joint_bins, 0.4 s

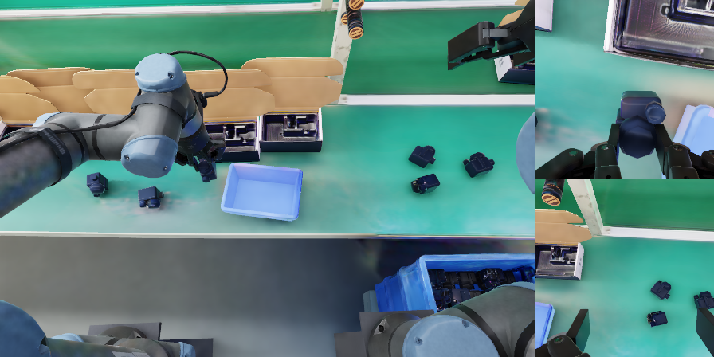R joints -73 -55 -111 -76 83 15, 381 -365 431, 49 0 -87, -1 -100 -1, 87. L joints -97 -94 -122 -53 90 -13, 430 120 100, 1 0 -100, 10 -99 0, 32. Camera 39 -61 772, 45 3 -89, -4 -100 -6

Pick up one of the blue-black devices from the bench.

128 128 128 128 128 128 255 120 134 138 111 128 134 0
